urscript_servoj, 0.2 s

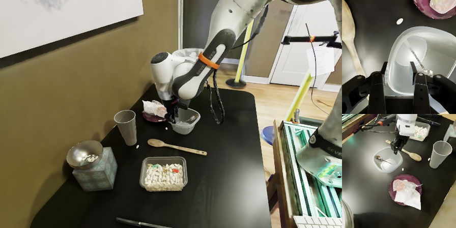R joints -7 33 6 -112 -26 138 18, 596 -52 113, -7 -23 -97, 0 -97 23, 40. Camera 350 561 641, 32 -73 -60, -93 -38 -4
servoj([-0.1218, 0.5740, 0.1013, -1.9473, -0.4599, 2.4055, 0.3113])
rq_move(142)

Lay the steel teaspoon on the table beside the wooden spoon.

servoj([-0.2261, 0.5673, 0.1674, -1.9002, -0.4001, 2.2868, -0.0177])
